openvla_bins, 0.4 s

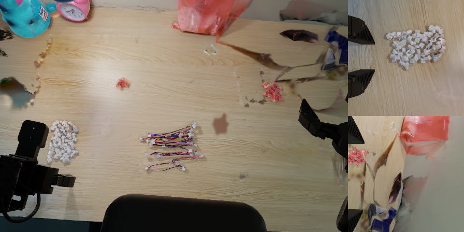R 354 -50 766, -17 -66 73, 98 -16 8, 108. L -296 156 811, -3 19 98, 98 22 -1, 47. Camera 868, 3 -19 -98

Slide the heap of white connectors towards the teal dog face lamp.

128 128 128 128 128 128 255 129 124 140 128 128 128 109
